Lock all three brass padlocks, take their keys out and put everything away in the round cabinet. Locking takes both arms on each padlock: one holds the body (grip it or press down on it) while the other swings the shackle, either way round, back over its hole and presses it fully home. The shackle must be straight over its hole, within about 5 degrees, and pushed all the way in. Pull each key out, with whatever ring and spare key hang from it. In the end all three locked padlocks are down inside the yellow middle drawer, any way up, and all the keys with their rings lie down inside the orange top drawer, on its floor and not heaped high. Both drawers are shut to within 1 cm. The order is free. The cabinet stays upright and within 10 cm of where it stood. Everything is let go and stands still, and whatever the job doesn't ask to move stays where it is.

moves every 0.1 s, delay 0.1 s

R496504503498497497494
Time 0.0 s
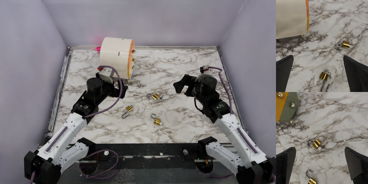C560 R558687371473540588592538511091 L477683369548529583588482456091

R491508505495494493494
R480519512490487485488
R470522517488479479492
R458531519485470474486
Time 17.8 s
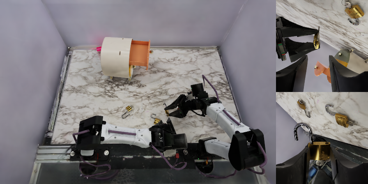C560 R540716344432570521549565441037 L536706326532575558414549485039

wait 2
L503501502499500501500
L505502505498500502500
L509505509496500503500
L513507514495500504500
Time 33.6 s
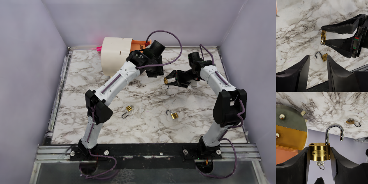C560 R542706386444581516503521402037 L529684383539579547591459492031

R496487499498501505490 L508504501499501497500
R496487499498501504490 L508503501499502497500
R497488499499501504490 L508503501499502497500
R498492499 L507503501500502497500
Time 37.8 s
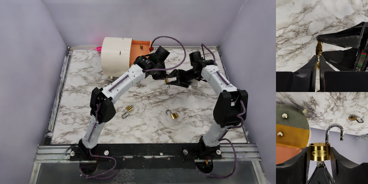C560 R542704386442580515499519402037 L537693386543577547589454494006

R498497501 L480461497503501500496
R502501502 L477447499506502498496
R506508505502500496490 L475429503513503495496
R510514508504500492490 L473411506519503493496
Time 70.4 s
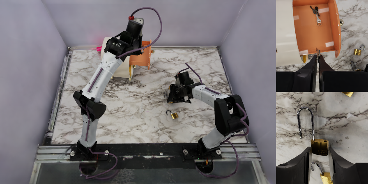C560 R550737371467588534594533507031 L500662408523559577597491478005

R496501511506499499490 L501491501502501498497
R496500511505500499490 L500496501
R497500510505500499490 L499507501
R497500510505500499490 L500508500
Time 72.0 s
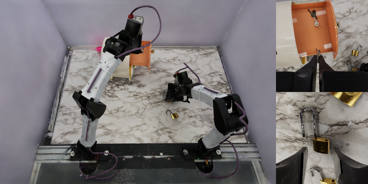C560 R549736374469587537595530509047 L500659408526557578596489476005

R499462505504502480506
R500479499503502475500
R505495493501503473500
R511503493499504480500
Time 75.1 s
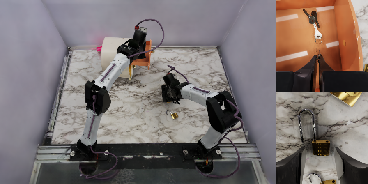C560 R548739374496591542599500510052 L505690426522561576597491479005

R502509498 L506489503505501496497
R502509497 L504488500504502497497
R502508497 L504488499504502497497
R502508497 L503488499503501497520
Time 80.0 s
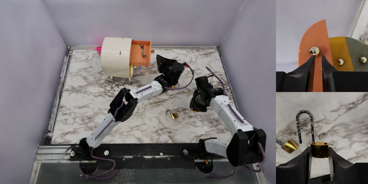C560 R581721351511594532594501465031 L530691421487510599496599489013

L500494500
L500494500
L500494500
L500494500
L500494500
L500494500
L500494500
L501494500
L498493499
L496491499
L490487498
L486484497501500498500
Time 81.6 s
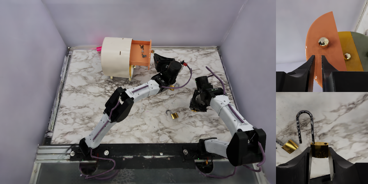C560 R581721352511594532594501465031 L525684419487511599496599489013

L466498505501498498500
L464500506501497498500
L462500507502496498500
L460500508502496498500
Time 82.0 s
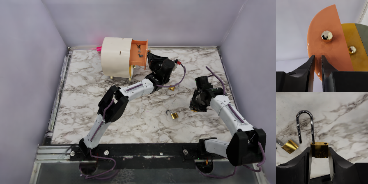C560 R581721352511594532594501465031 L515683419484511598496599488013

L460500508502496498500
L462500507502497498500
L466501506502497498500
L470502505502498498500
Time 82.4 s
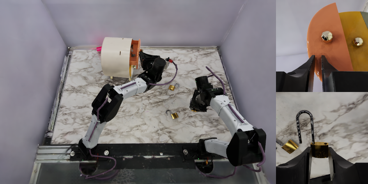C560 R581721352511594532594501465031 L503683420480511597497599488013

L476503505502498498500
L480504504
L482505504
L482506504
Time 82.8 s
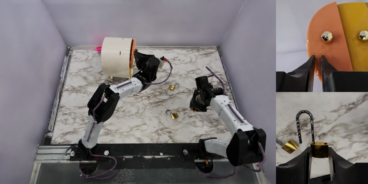C560 R581721352511594532594501465031 L497683421479510597498599489012

L484506504
L486505503
L489504503
L489504503
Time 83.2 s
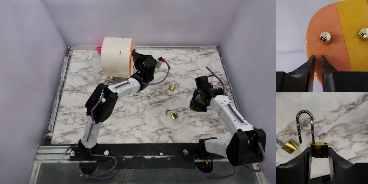C560 R581721352511594532594501465031 L494684421480510597498599489012

L489504503
L489504503
L492504503
L495504502
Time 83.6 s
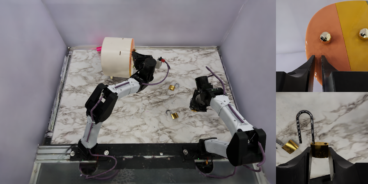C560 R581721352511594532594501465031 L494684421481510598498599490012

L508504500501498499500
L521504498503499497500
L539511496503502494520
L554519493504504492520
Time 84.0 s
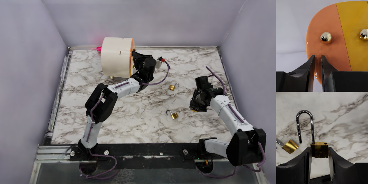C560 R581721352511594532594501465031 L495683422480509598499600491015

L551542494496505495525
L539560496489503499512
L511563500483498504508
L492560503481495507500
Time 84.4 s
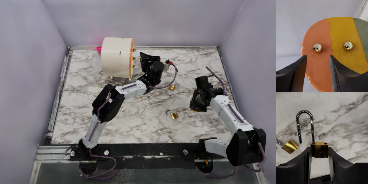C560 R581721352511594532594501465031 L506690420484511598503599489042

L488548501484495507500
L489537501488495506500
L497529501492497504500
L504523499495499502500
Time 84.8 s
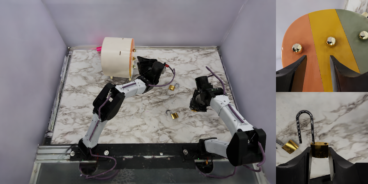C560 R581721352511594532594501465031 L501699421479522595498597477042

L507520499496499501500
L507519500497499501500
L507518500497499501500
L507518500
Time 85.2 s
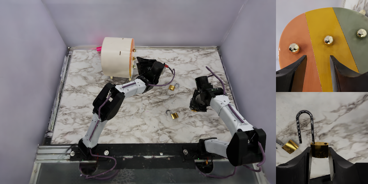C560 R581721352511594532594501465031 L501700420479524595498597475042

L506517499
L503512498
L502503499
L502497499
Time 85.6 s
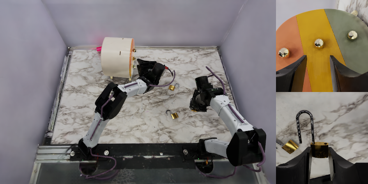C560 R581721352511594532594501465031 L501705421477527594496596472042

L503495499
L502498499
L503498499
L503498499
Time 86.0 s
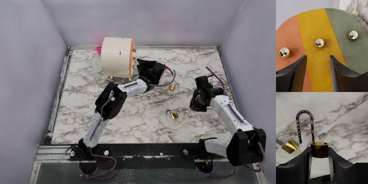C560 R581721352511594532594501465031 L501705421476526594497596472042

L502498499
L502499500
L500499500
hold
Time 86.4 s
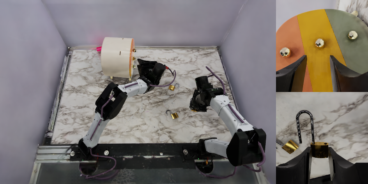C560 R581721352511594532594501465031 L502704421477526594497596472042

hold
R498501497498496500490 L498500503
R496503494495491501490 L497501506
R488507486490474504490 L492503515
R480510477485459508490 L487506524
R474511470484448511490 L486509528
R472510467484443514490 L484511530
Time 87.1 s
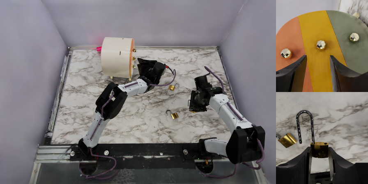C560 R579723350502596527599502486031 L501704423477525594498596474042

R470507468488441517490 L487511526
R468505469491440520490 L493508521
R463502470496436526490 L498505515
R458500471500433530490 L499503512
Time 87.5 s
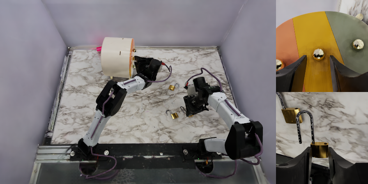C560 R573725344480597513592514536031 L497707429475526593498596473042

R456498473505435533490 L498503510
R455496475509439535490 L497503509
R455492478513444537490 L496504508
R454490479516448538490 L496505508
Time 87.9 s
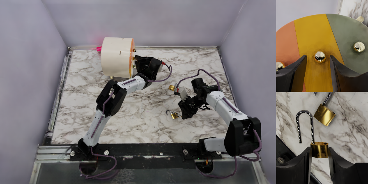C560 R563725342453588501552527581031 L498707430477526594498596473042

R450485481522449542490 L496505508499501501460
R447480481527450546490 L496504507499501501460
R448476483529456546490 L498502504499500501473
R451472485529462545490 L498501503499501501480
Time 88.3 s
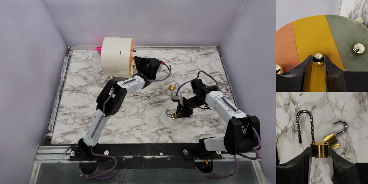C560 R552722342430570492500512599031 L497707431477526594498596473022

R459473486524471539490 L500501502500501501480
R466474487520478534490 L501501501499501501480
R475480485511486526490 L508500499
R481486484504491519490 L515499497500502500490
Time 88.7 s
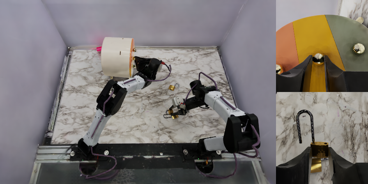C560 R543716343415551486473480594031 L498707431477526594498596473022

R486490483499495514490 L523498494
R489492484496496511490 L530497491499503500490
R490494483494497510490 L534497490499504500490
R491494483493498509490 L540497487499505500490
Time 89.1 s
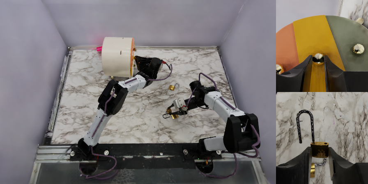C560 R541715343413547485469472591031 L499707432475525594498596473022

R492495484492499508490 L544497486499506499490
R494495487493499507490 L546497486499506499490
R496494493496500505490 L545497486499506499490
R497495496497500503490 L543497486499506499490
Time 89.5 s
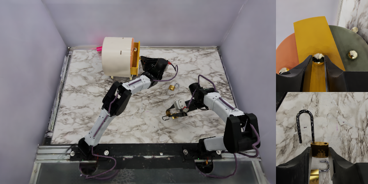C560 R540714340411541482469474592031 L509707431478525594498596474022

R499498498 L541497487499505500490
L540497487499505500490
L541497486499505500490
L541497486499505499490
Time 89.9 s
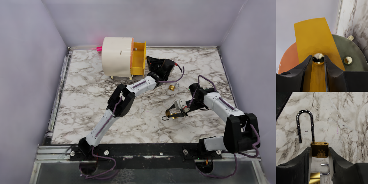C560 R539713339410538481470475592031 L518707431482525595497596474022

L535497487499505499490
L529497487499504500490
L520498487498503500490
L516497488498503500490
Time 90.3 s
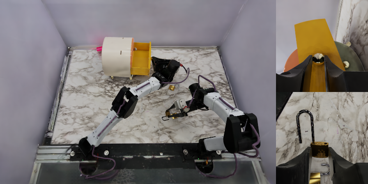C560 R539713339410538481470475592031 L525707430484525595497597474022

L514498487498503500490
L513498488
L513498488499502500524
L513497488499502500524
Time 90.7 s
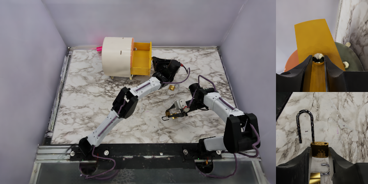C560 R539713339410538481470475592031 L526707430485526595497596474022

L512498488499502500522
L508500491
L500501496
L493499502
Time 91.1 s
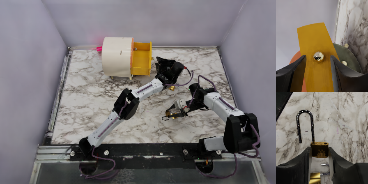C560 R539713339410538481470475592031 L531707427488527596495596473044

L492499503
L493498500
L495497497
L498489484500500498500
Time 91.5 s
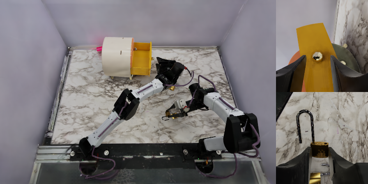C560 R539713339410538481470475592031 L532708426489527595496596472044

L502476472501501495500
L506451463501503486500
L516425457503507477500
L519410450501510468500
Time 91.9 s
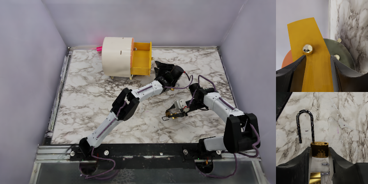C560 R539713339410539481470475592031 L530708420489532594496595468044

L517410447498512463500
L510417437492514458507
L507427428486515455507
L502445421481514456507
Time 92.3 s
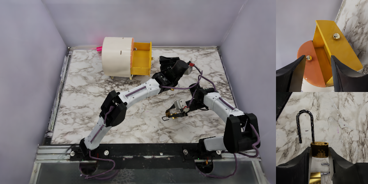C560 R539713339410539481470475592031 L534680404511532594527590466048

L501455418479513457500
L496472416475511459505
L493485415472509460500
L488496408465505457506
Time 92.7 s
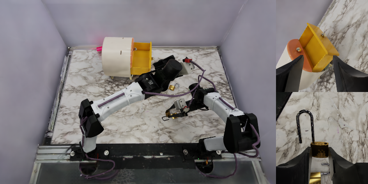C560 R539713339410539481470475592031 L532662380536537586557564448054

L484501400459502453500
L484510403455497454506
L486517411453493456500
L492529426453487460506
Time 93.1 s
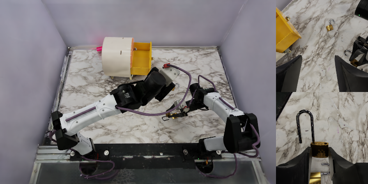C560 R539713339410539481470476592031 L525660352556544571574514434061

L496541436452483464500
L502556446450475465506
L505561454449467464500
L509563469454461464506
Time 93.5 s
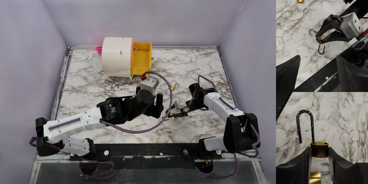C560 R539713339410539481470475592031 L521673332560554559580461454067

L513559483461456465500
L517549500471457468500
L519542509479460470500
L523532516487470477500
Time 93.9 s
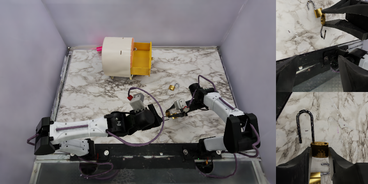C560 R539713339410539481470475592031 L521695324552563558575434505072

L524528518493478483500
L521514515498487488500
L515505512501492492500
L508500509502496495500
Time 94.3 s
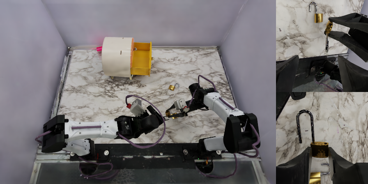C560 R539713339410539481470475592031 L527704327548562561561426527072

L504500507503497497500
L502503506503498499500
L501504505503498501500
L500505505503498502500
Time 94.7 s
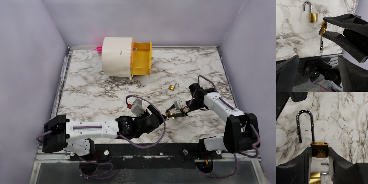C560 R539713339410539481470475592031 L529703327550560562557423528072

L500505504502499502500
L500504503
L499502502
hold
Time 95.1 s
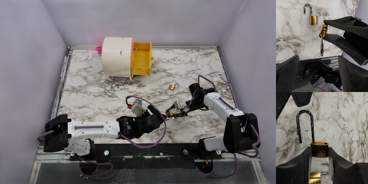C560 R539713339410539481470475592031 L529704328549559564557423528072

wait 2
L501500501
L502500503501501501500
L505500506502502500500
L508499509
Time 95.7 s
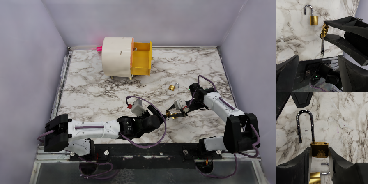C560 R539713339410539481470475592031 L529704328548559564558423527072

L511501509
L512503507
L513502504
L512499504500503498500
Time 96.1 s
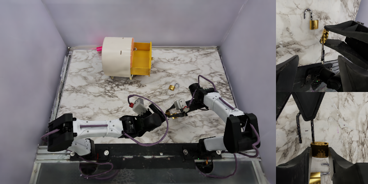C560 R539713339410539481470475592031 L530707331547559566559424526072

L510495502500503497500
L509493501499502497500
L507493499499502497500
L506494498499502498500
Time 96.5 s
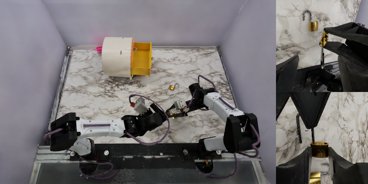C560 R539713339410539481470475592031 L532708332547558566559423525072

L506493498499502498460
L506493498499502498460
L506493498499502498460
L506493499499502498467
